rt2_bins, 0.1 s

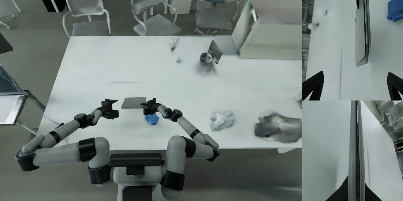R 460 -8 176, 38 86 -33, 63 1 77, 6. L 415 151 233, 57 -64 -51, -66 1 -75, 76. Camera -139 -42 1193, 53 -2 -85, -3 -100 1

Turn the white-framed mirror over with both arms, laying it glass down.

0 132 131 123 123 120 129 255 127 139 132 130 135 135 26
